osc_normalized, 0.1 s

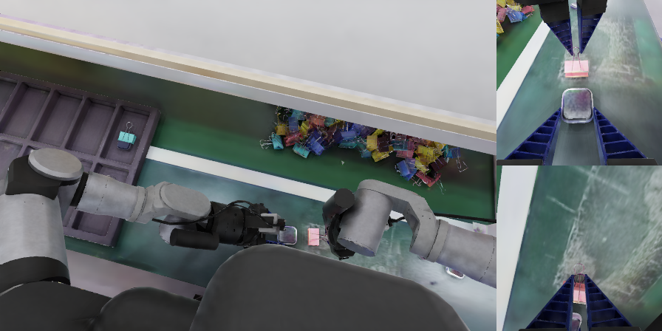R 268 -152 33, 2 -6 -100, -91 -41 1, 17. L 245 -35 26, 14 -81 -58, -99 -17 0, 45. Camera 130 26 876, 31 8 -95, 25 -97 0

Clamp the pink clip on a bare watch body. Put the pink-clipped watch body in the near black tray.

[0.001, -0.001, -0.013, 0.049, 0.006, -0.008, 1.00, 0.000, -0.020, -0.010, 0.000, 0.000, 0.000, 1.00]
